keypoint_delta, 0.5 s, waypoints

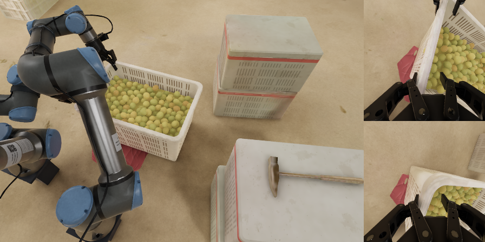R -373 792 882, 38 89 -27, 92 -40 -2, 57. L -450 788 671, 38 85 35, 92 -40 -2, 57. Camera 1073, 0 82 57, 100 0 0

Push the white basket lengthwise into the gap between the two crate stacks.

R507495499507497500498500500 L503496500498501500506499500
